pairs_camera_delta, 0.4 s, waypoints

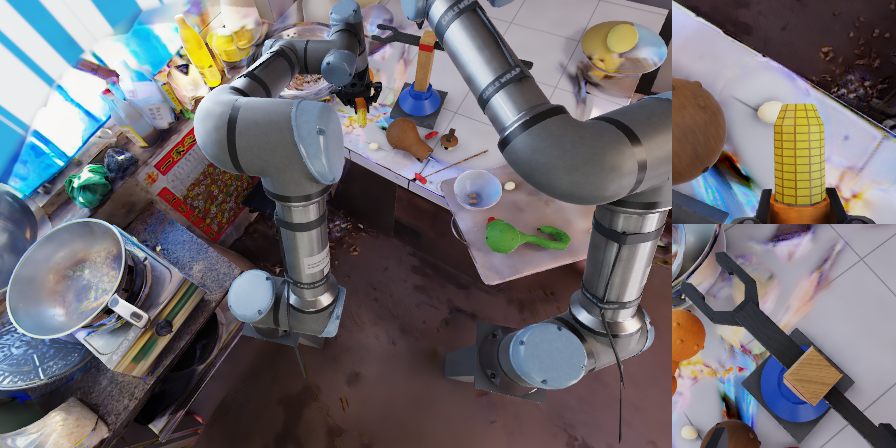R 254 -525 878, -1 9 100, 93 -37 5, 88. L 82 -360 1070, 19 43 88, -98 4 20, 35. Camera 973, -11 -41 -91

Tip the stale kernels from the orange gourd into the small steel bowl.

R: position x=+0 y=+0 z=+0 rotation rx=+0.0 ry=-0.1 rz=+0.0 | L: position x=+32 y=-1 z=-3 rotation rx=+0.4 ry=-0.1 rz=-7.0 grip=-34
